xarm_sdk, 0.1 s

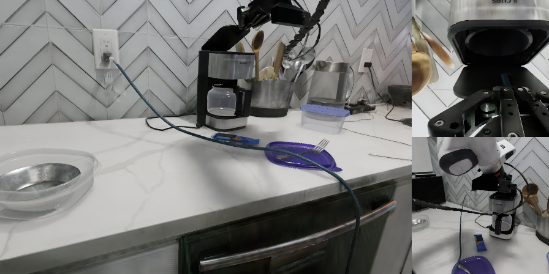R 728 -238 314, 81 6 -59, -7 100 0, 0. Camera 44 316 254, 79 -52 -31, -54 -84 5
arm.set_servo_cartesian([728.0, -238.5, 314.4, -179.5, 53.8, -175.5])
arm.set_gripper_position(0)

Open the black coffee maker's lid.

arm.set_servo_cartesian([768.9, -238.9, 335.4, -180.3, 55.9, -175.6])
